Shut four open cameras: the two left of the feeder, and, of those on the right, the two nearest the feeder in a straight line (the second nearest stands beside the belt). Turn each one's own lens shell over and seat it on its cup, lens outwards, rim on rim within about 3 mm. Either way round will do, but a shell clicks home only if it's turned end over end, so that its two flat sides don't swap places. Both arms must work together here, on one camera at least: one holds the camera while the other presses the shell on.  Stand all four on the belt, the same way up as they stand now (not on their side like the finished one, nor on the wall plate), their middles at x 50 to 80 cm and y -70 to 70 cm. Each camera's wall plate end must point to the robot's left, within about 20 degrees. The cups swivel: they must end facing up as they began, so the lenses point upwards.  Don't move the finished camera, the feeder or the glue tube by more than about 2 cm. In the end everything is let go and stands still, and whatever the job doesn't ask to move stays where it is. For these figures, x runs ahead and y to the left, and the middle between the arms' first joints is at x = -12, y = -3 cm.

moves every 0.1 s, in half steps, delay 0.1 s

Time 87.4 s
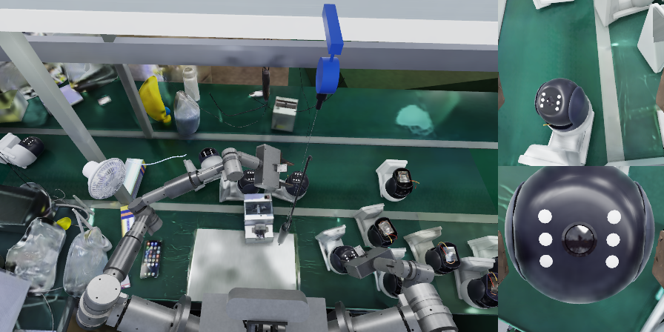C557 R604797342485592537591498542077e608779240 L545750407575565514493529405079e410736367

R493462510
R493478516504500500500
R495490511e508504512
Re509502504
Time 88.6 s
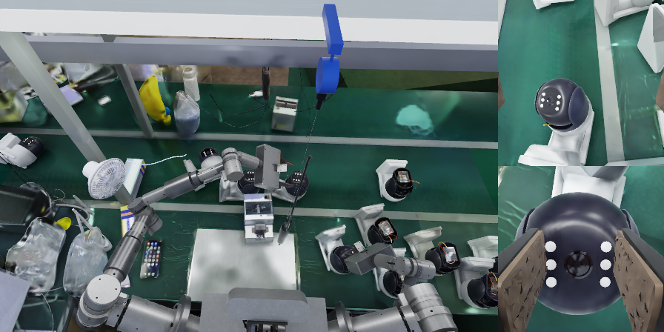C557 R603796346483590540590498543031e609780242 L545750407575565514493529405079e410736367

R497520501
R499514502
R502512501
R500506500
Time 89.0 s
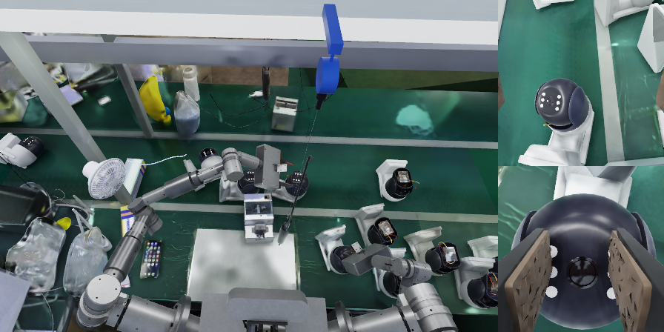C557 R602798346482589541590498543029e608779239 L545750407575565514493529405079e410736367

hold
hold
R503504499
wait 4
R501486503
R499472506
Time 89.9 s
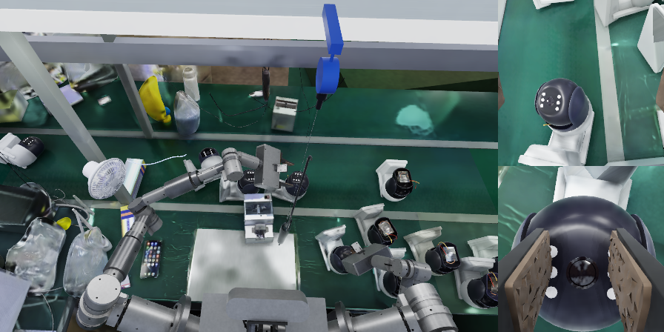C557 R601798346482590540590498543029e607779240 L545750408575565514493529405079e410736366

R495472515501516503535
R493478521502532505535
R490486528503554508518
R489492535502572510500
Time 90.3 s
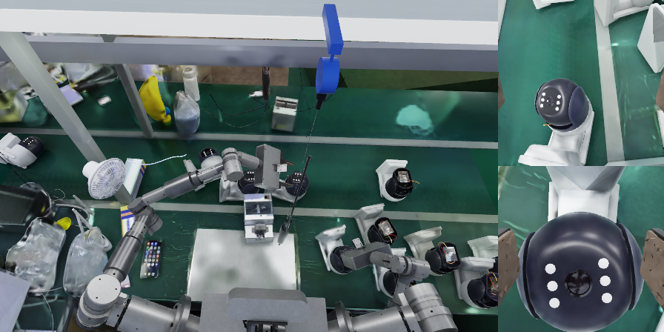C557 R601794350490589544598501520064e602781246 L545750408575565514493529405079e410736366

R486492536502578510500e448502523
R486490537504578511500e466508537
R489490539505576509500
R485492539504578511500
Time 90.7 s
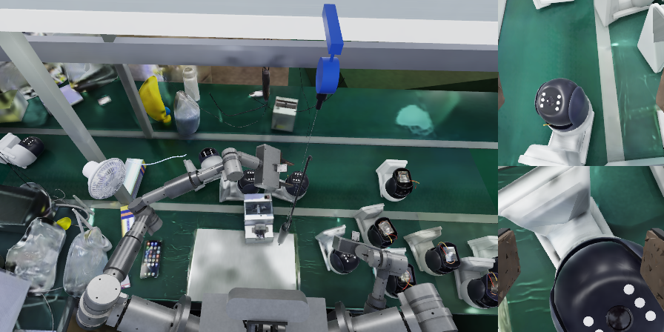C557 R599792358511588546592509461064e590781252 L545750408575565514493529405079e410736366

R483490538502580510500e453506582
R488492523502544505500e510518566 Le500500500
R492490527503542503500
R497496516500534504500e502508549 Le500500500
